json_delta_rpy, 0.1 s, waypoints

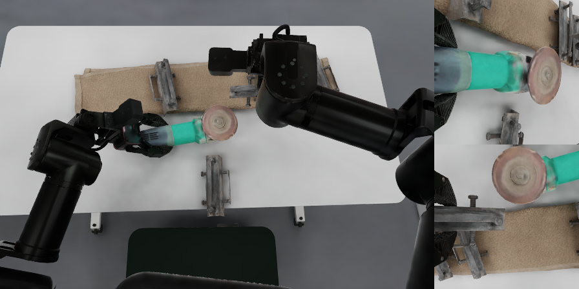R 524 -148 155, 21 -4 -98, 98 -6 21, 34. L 446 92 22, 15 -71 -69, -98 -20 0, 59. Camera 152 -2 858, 31 -5 -95, -1 -100 4

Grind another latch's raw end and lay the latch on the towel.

{"right": {"position": {"x": 32.2, "y": 5.9, "z": -8.7}, "rotation": {"roll": 11.8, "pitch": -0.6, "yaw": -14.4}, "grip": 0.00}, "left": {"position": {"x": -0.6, "y": -0.7, "z": -0.4}, "rotation": {"roll": 0.1, "pitch": 0.0, "yaw": -0.5}, "grip": 0.20}}
